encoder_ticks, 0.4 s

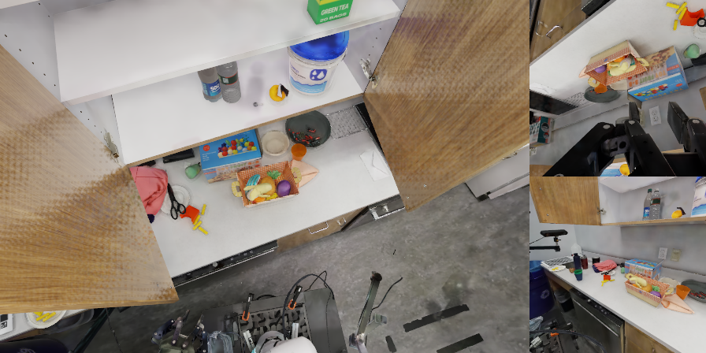R joints 14 -74 34 -137 -3 93 61, 185 194 538, 63 -28 -73, 46 88 6, 34. Camera 202 4 1356, 39 -7 -92, -17 -99 0
2207,1209,2435,492,2008,3105,2744,34

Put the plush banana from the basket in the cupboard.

2205,1188,2381,377,2021,3198,2752,33
